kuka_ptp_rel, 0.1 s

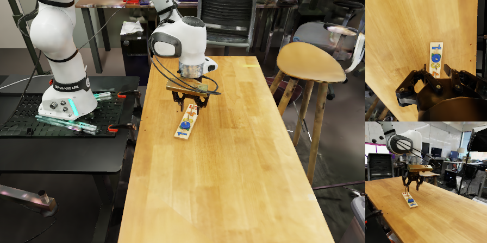R joints 10 12 -15 -146 10 158 -88, 449 -56 91, 0 0 -100, -96 27 0, 60. Camera 438 -849 731, -2 75 -66, 100 3 1

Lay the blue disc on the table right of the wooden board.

PTP_REL {A1 -0.48, A2 0.88, A3 0.56, A4 -0.56, A5 1.09, A6 1.38, A7 -1.08}
GRIP(59.6)
